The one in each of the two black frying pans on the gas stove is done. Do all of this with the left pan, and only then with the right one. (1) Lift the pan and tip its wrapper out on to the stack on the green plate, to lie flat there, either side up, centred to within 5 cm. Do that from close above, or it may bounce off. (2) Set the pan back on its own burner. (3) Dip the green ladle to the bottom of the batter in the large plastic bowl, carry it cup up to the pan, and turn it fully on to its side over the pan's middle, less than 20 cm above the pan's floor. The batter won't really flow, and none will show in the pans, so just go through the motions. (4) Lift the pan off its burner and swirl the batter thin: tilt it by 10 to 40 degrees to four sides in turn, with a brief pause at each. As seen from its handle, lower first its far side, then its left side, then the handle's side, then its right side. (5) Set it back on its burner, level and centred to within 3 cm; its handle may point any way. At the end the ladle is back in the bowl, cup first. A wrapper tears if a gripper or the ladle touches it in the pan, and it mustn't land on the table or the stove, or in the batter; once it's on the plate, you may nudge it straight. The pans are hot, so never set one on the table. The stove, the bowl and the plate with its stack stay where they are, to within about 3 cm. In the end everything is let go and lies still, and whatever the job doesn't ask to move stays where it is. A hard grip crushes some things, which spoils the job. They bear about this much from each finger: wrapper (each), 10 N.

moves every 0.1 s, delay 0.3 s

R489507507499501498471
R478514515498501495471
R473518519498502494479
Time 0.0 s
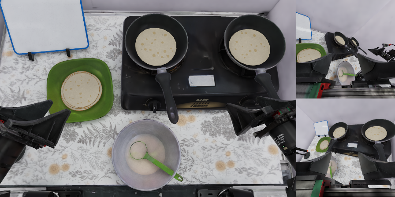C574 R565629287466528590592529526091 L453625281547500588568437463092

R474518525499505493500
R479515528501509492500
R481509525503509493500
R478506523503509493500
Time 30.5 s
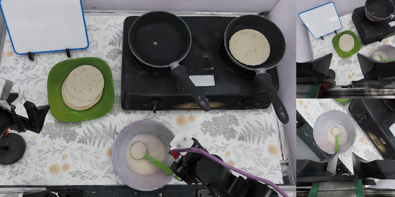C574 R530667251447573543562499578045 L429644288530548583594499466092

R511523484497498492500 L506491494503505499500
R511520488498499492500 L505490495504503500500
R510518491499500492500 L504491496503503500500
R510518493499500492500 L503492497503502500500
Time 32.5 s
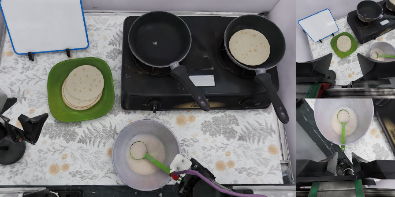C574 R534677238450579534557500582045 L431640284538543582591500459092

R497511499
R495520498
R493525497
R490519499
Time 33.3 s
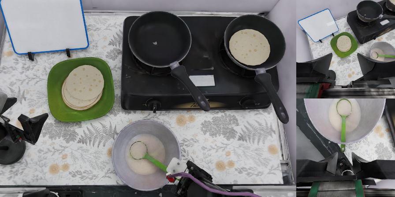C574 R535686236453582532553498585045 L431640284538543582591500459092

R490505503500502505500
R490505502500502505500
R490505502500502505500
R490504502500502504500
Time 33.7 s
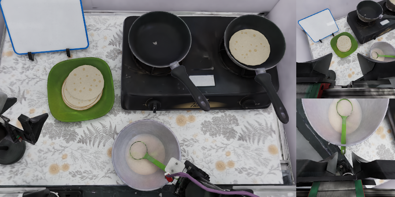C574 R534689237452581533553498585045 L431640284538543582591500459092

R490501502500502504500
R491498502500502504500
R492498502500503504500
R493498502500503504500
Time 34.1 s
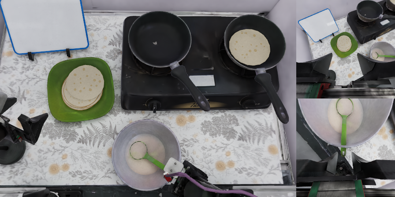C574 R533691237451581533553498585045 L431640284537543582591500459092

R493498501499503504500
R493497501499502504500
R494497501499502503500
R496498501
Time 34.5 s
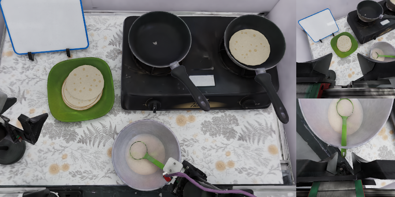C574 R533691237451580533553498585045 L431640284537543582591500459092

R498499500
hold
hold
hold
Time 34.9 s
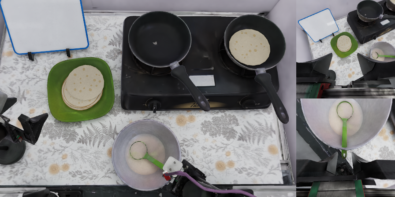C574 R531691237450579534555499584045 L431640284537543582591500459092

R500499500500499500460
R500499500500499500460
R500499500500499500469
R499499499500499500486
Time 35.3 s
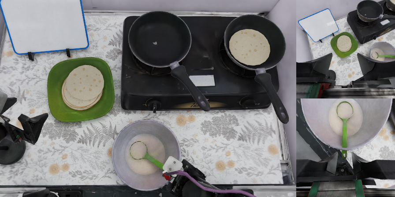C574 R531691237449579534555500583038 L431640284537543582591500459092

R499499499500499500486
R499499500500499500486
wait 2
R501489499
R502479499
R502469499
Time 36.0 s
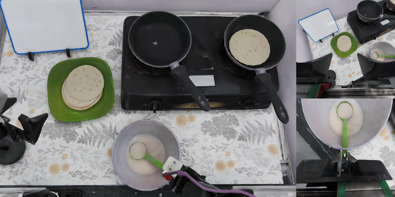C574 R531691237449579533555500584015 L431640284537543582591500459092

R503464499
R505476498
R507490498
R507510498497500493490
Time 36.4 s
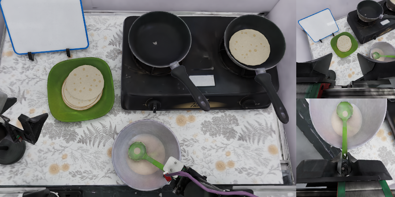C574 R530685237448578533555501584015 L431640284537543582591500459092

R505522499496500491490
R503524500496500491490
R503524500497500493490
R503516501498500496490
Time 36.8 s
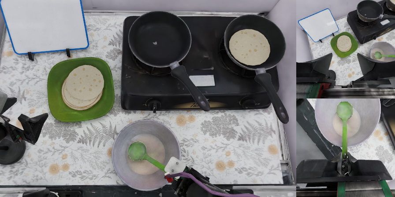C574 R531682237449579532554501584015 L431640284537543582591500459092

R501509501
R501505501
R502505500
R502505500
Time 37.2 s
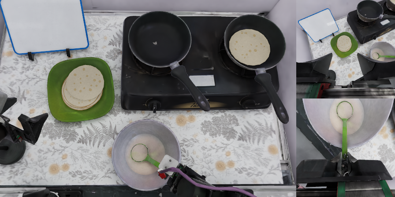C574 R531688237455585529554500584015 L431640284537543582591500459092

R502505501
R502490501501501501490
R502475501502501502490
R502461501503501503490
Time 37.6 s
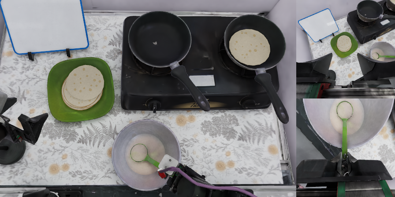C574 R531688237455585529554500584015 L431640284537543582591500459092

R500448501504501505490
R500445502504501505490
R504448501504501504490
R506465500503501501490
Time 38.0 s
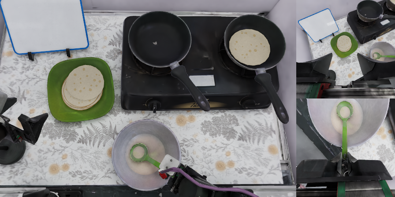C574 R531683237453583529554501584015 L431640284537543582591500459092

R507480500
R508492500
R506493500
R504492500
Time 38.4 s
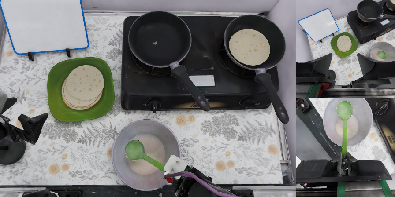C574 R529669237448579532554502584015 L431640284537543582591500459092

R503491501
R502491501
R501494501
R500498500
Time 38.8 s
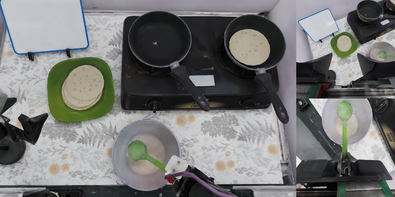C574 R531669237450580532554501584015 L431640284537543582591500459092

hold
hold
hold
hold
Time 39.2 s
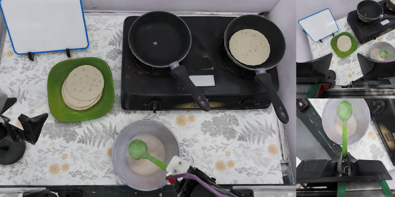C574 R531667237450580533555499584015 L431640284537543582591500459092

R500484516500504501490
R501469531501508502490
R501455544502512503490
R500455546501510501490
R501460543500508500490
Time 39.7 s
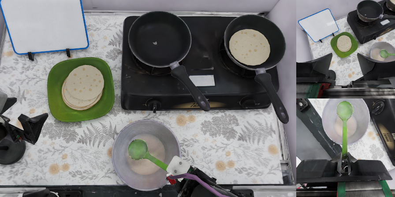C574 R531665239450579535557499582015 L431640284537543582591500459092

R502461542500507500490
R502469539500506500490
R502474536500506501490
R501482531499505501490
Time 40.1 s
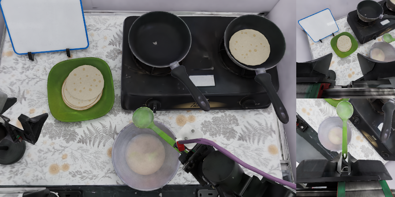C574 R531649256455576547570498571015 L431640284537543582591500459092

R500487533499505501490
R500490536499506501490
R500492537500506502490
R499494540500506502490
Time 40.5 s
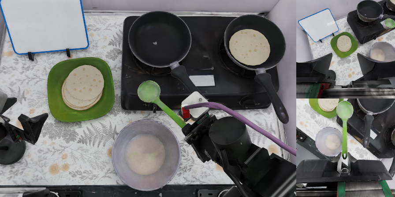C574 R532640269460575553577497563015 L431640284537543582591500459092

R498496542501506503490
R496495545502506504490
R496495547503507504490
R495493550504507505490
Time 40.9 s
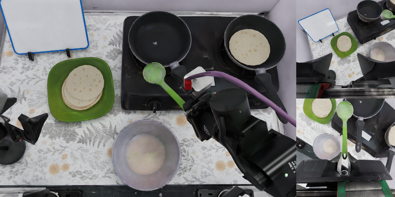C574 R533638281465575556583497556015 L431640284537543582591500459092

R495491550505508505490
R496492551505508505490
R496492548504509505490
R498493545504509505490
